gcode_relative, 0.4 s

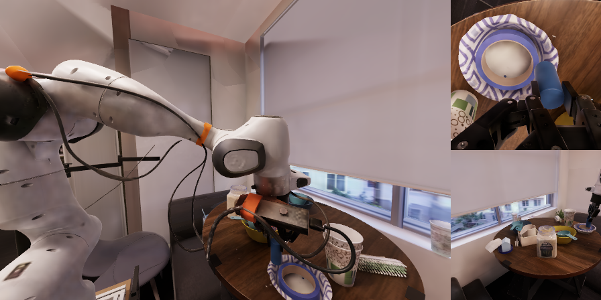R 501 -176 115, 17 9 -98, -52 85 -1, 29. Camera 216 -455 401, 43 90 -7, 90 -44 -2

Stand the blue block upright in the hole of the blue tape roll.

G91 G1 X9.5 Y-17.0 Z-0.3 A-0.1 B-0.1 C0.4 S0.6
